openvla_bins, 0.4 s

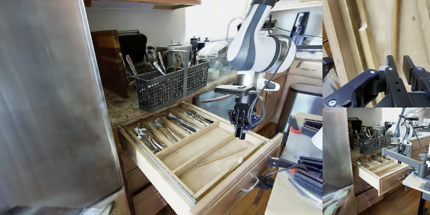R 291 101 591, -11 99 13, -34 -16 93, 17. Camera 319, -4 -90 -44

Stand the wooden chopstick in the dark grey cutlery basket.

125 153 131 158 117 149 50
